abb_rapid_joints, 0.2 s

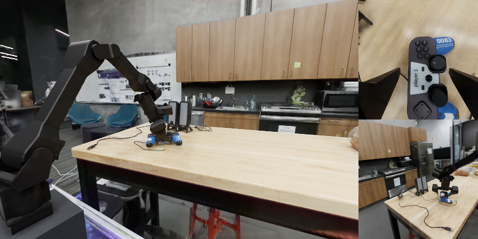R joints 13 126 95 -40 20 58, 494 53 39, 38 -26 -89, -73 -67 -11, 86. Camera -75 -408 242, 82 55 -18, 56 -83 -1
MoveAbsJ [12.9,126.2,95.4,-39.7,19.9,58.5], vmax, fine, tool0;
g_MoveTo 85.6;

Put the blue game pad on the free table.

MoveAbsJ [12.9,126.5,94.7,-38.7,19.9,58.5], vmax, fine, tool0;
g_MoveTo 45.4;
